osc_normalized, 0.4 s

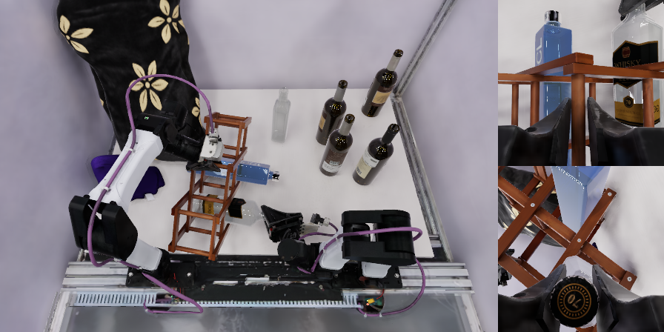R 175 -14 99, 94 29 -18, -18 -1 -98, 27. L 263 123 224, -6 -80 -59, -97 20 -17, 12. Camera -160 12 968, 49 3 -87, 1 -100 -3

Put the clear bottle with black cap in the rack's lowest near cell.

[0.011, 0.051, -0.012, -0.013, -0.009, 0.001, 1.00, 0.000, 0.000, 0.000, 0.000, 0.000, 0.000, 1.00]
